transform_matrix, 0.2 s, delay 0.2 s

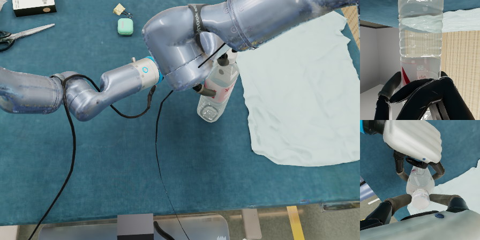R 429 -182 223, 1 0 -100, 89 -45 1, 28, tips -3 97 117, -14 125 143, -27 84 109, -35 82 78, -49 87 64. L 432 -176 127, -41 -90 -13, 91 -41 0, 58, tips 26 82 128, 44 132 145, 49 71 97, 49 79 70, 61 81 55. Camera -3 2 722, 49 -13 -86, -8 -99 11
right matrix: 0.449 0.893 0.008 0.429 0.893 -0.449 0.003 -0.182 0.006 0.006 -1.000 0.223; gripper: 0.028; thumb: -0.003 0.097 0.117; index: -0.014 0.125 0.143; middle: -0.027 0.084 0.109; ring: -0.035 0.082 0.078; little: -0.049 0.087 0.064
left matrix: 0.055 0.910 -0.411 0.432 0.119 -0.414 -0.902 -0.176 -0.991 0.001 -0.131 0.127; gripper: 0.058; thumb: 0.026 0.082 0.128; index: 0.044 0.132 0.145; middle: 0.049 0.071 0.097; ring: 0.049 0.079 0.070; little: 0.061 0.081 0.055

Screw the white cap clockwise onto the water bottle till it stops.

right matrix: 0.441 0.898 -0.002 0.427 0.898 -0.441 0.004 -0.181 0.003 -0.003 -1.000 0.222; gripper: 0.046; thumb: -0.003 0.095 0.120; index: -0.014 0.130 0.144
left matrix: 0.047 0.913 -0.404 0.433 0.116 -0.407 -0.906 -0.176 -0.992 -0.004 -0.125 0.127; gripper: 0.012; thumb: 0.026 0.081 0.129
